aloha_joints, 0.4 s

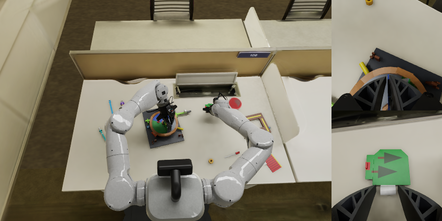R joints -7 -39 -20 -75 125 31 -32, 565 -312 25, 44 -1 -90, -11 -99 -4, 34. L joints -9 -81 30 -54 -50 -19 -82, 429 -18 136, -39 -29 -87, -62 79 2, 15. Camera -106 45 1272, 48 -3 -87, -4 -100 1
[-0.161, -1.422, 0.516, -0.938, -0.877, -0.325, -1.424, 0.17, -0.118, -0.675, -0.347, -1.312, 2.185, 0.548, -0.550, 0.38]

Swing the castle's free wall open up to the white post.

[-0.177, -1.444, 0.593, -0.945, -0.931, -0.351, -1.390, 0.00, -0.140, -0.705, -0.353, -1.261, 2.171, 0.543, -0.522, 0.38]
